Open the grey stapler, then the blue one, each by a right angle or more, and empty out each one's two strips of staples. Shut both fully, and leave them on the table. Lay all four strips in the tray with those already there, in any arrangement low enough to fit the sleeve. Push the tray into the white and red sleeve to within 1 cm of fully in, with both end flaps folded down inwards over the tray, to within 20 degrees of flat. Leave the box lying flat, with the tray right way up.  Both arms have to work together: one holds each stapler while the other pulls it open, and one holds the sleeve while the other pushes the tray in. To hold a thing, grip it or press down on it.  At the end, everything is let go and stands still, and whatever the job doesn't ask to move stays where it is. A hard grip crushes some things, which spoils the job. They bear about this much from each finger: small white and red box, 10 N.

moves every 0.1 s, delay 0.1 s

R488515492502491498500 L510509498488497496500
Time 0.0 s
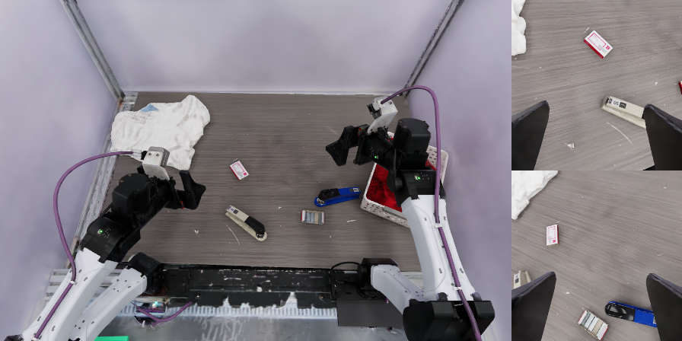C560 R552668370451537579587523543090 L452683346539541582591472471090

R476530483504482496500 L520517496477494493500
R465542476506474494482 L528524494467490490500
R458538473510468494482 L531521494464486489500
R457530476514467495476 L529518494464480489488
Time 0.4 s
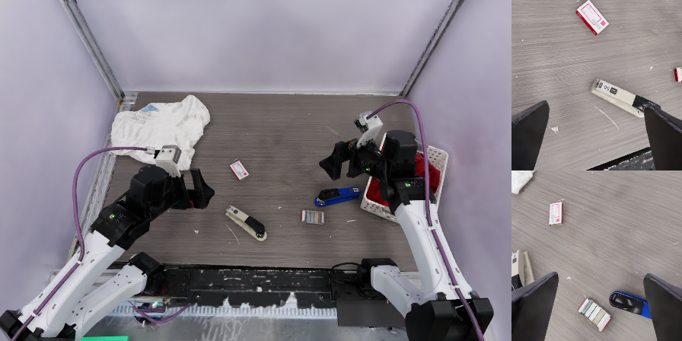C560 R547681364443543570582523553079 L458691345538559571591464481090

R457528477515466495487 L528517493465477491488
R457529477515466495491 L530518492466474494484
R457530477515466496500 L530519491467472497492
R458533477515466496500 L531520492469469502493
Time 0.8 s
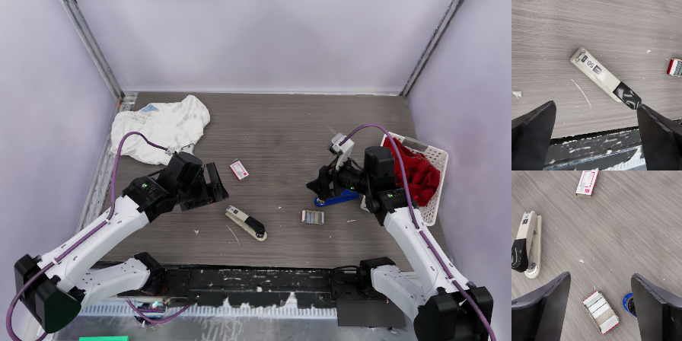C560 R535695356427543553563515576061 L469699343530581550590459513074

R458535476514466496500 L530522492471466505500
R470519484513475499500 L530523492474464510500
R481504493511483501500 L528524491477462514500
R491491500510491503500 L527523491481461519500
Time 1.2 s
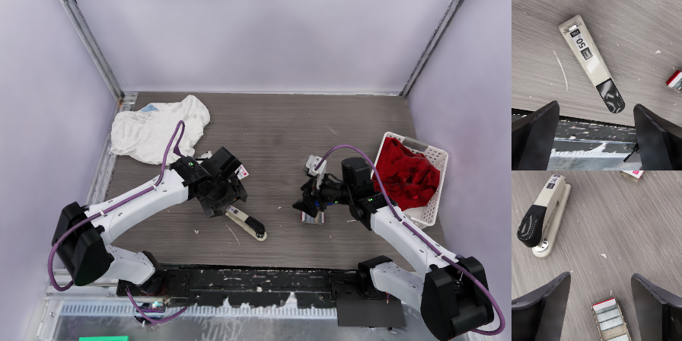C560 R525708349417545533541508591061 L481708341513595528584475547071

R493489501508494503500 L526524490484461522500
R494491500505495503500 L512514492490471518500
R494493499504495503500 L498504493495480513500
R495494499503496502500 L486494494498488508500
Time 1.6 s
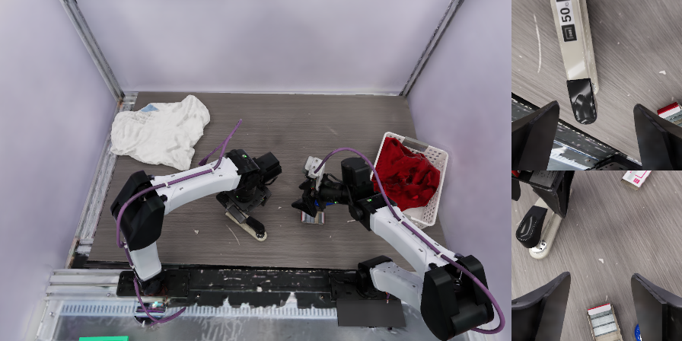C560 R524707349416543532537503593061 L493718339491599512569497572071

R496496499502497501500 L487489497500493505500
R498498499 L490489499501496504500
L491489500501498503500
L493491500501499503500
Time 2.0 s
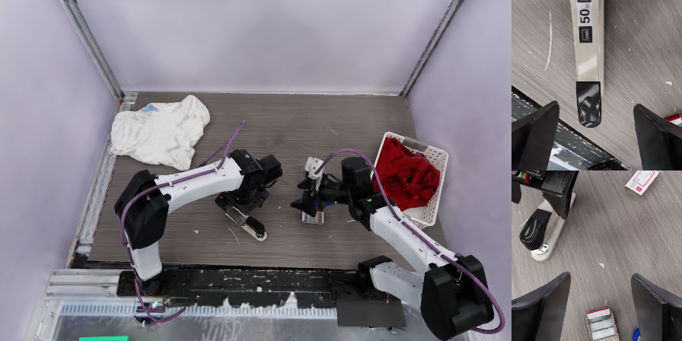C560 R524706349414541531534501594061 L491718338486599510563501577071

L494493499
L496495499
L498496500
L500497500
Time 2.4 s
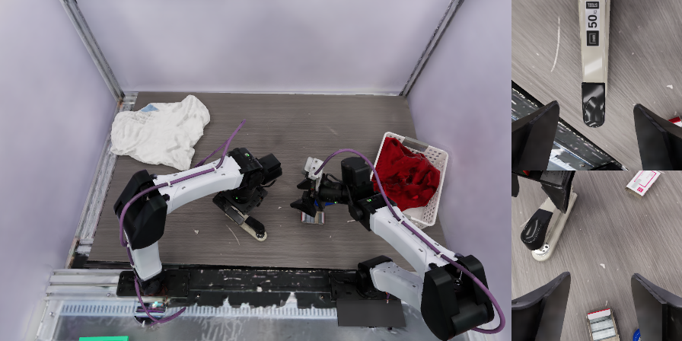C560 R523706349414541530534501594061 L490716338483598510563502578071

hold
hold
hold
hold
hold
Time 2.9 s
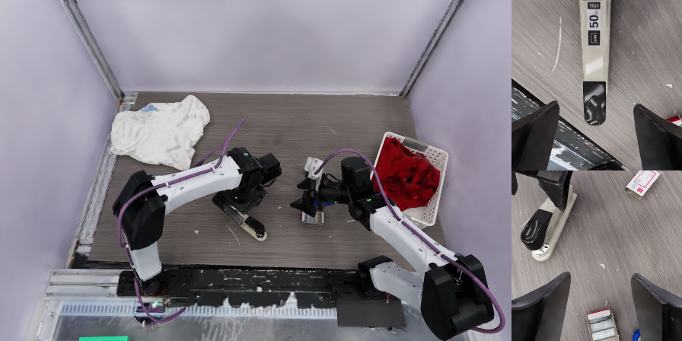C560 R523705349414541530534501594061 L489715338483598511563502578071

hold
hold
L499510500500499499500
L498520500
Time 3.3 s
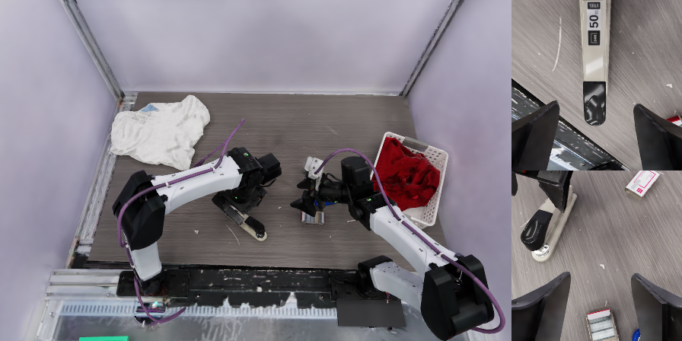C560 R523705349414541530534501594061 L489715338483598511563502578071

L498528500500498499500
L497532498
L500526499
L501524500
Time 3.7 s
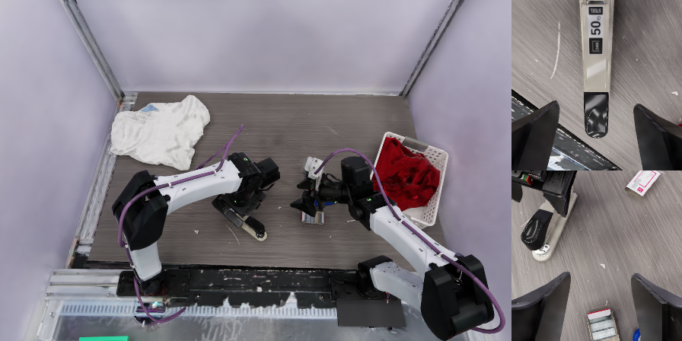C560 R523705349414541530534501594061 L489720338484598511563501578071

L500524500
L499525498
L497525497
L498522498
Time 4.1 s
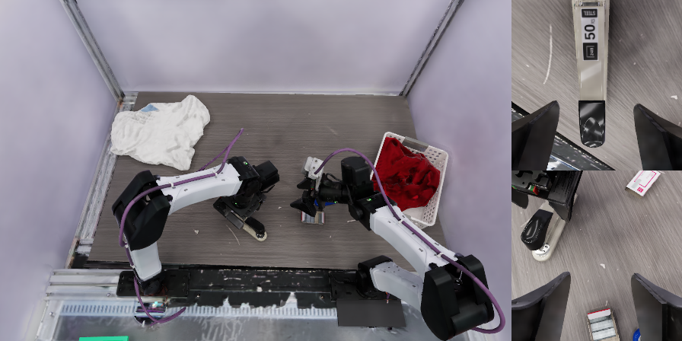C560 R523705349414541530534501594061 L490723338486598513563499578071

L497522497498499502484
L497523497498499502484
L495526496497499503489
L495525496497499503500
